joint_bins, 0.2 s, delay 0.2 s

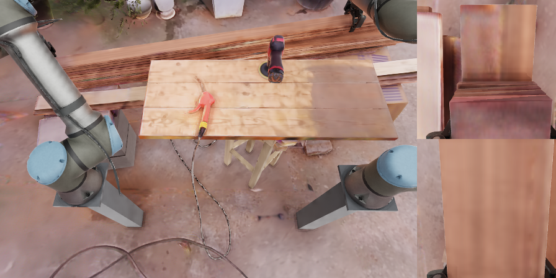R joints -90 -152 -48 -69 91 79, 843 -635 668, 0 0 -100, -98 -18 0, 78. L joints -52 -127 -98 -46 89 -62, 575 782 655, 0 0 -100, 98 18 0, 78. Camera -267 23 1595, 45 3 -89, 2 -100 -2

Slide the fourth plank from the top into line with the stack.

128 128 128 128 128 128 185 128 129 128 126 128 128 185
